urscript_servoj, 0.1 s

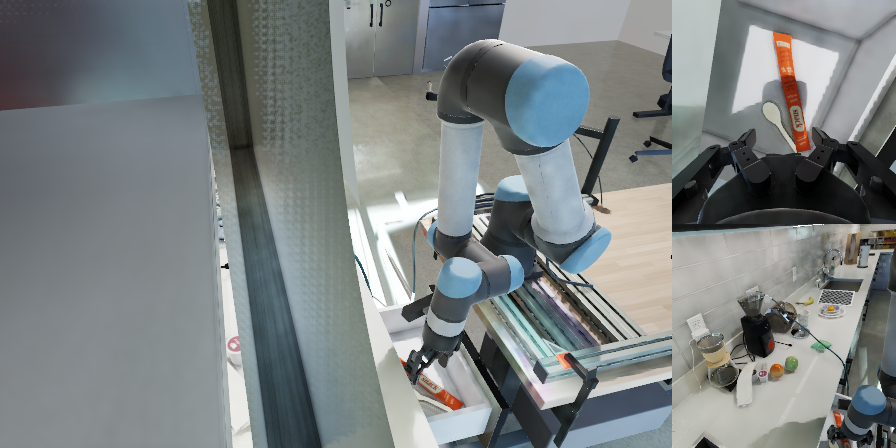R joints -167 -56 152 -192 -91 83, 280 198 -86, 10 0 -99, -93 -35 -10, 85. Camera 631 762 774, -19 -79 -58, -97 24 0
servoj([-2.9104, -0.9800, 2.6600, -3.3527, -1.5962, 1.4402])
rq_move(1)

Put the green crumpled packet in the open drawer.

servoj([-2.9055, -1.0743, 2.6762, -3.2743, -1.5971, 1.4454])
rq_move(0)
